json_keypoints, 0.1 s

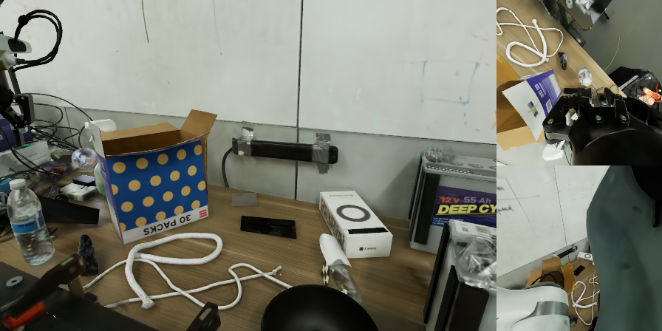R 300 452 285, -3 0 -100, -71 70 2, 56. Camera 5 -261 448, 83 42 -36, 45 -89 -3
{"arm": {"points": [302.9, 451.7, 405.2, 326.7, 425.4, 284.4, 272.7, 479.0, 286.1]}}

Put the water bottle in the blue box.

{"arm": {"points": [298.9, 451.0, 396.0, 326.2, 424.8, 275.9, 270.2, 476.6, 276.1]}}
